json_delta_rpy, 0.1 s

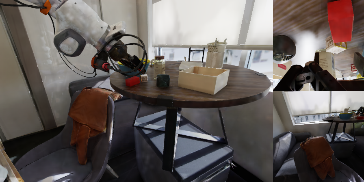R 547 -279 56, 68 -27 -68, 37 93 -1, 60. Camera 73 -610 186, 75 56 -36, 58 -81 -5

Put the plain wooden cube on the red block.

{"arm": {"position": {"x": 3.6, "y": -1.7, "z": -5.1}}}
